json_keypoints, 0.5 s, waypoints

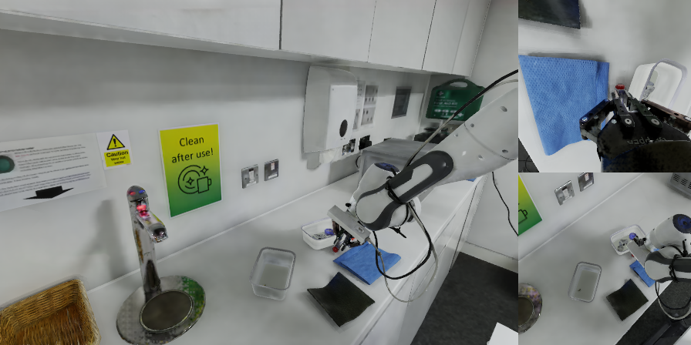R 576 -40 20, 32 2 -95, 95 4 32, 18. Camera 165 658 555, 74 -59 -33, -62 -78 1
{"arm": {"points": [537.9, -42.7, 134.0, 558.3, -41.1, 14.3, 593.9, -39.6, 26.2]}}

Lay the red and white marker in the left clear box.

{"arm": {"points": [525.8, 12.0, 199.6, 556.0, 14.1, 83.1, 574.9, 15.1, 89.7]}}
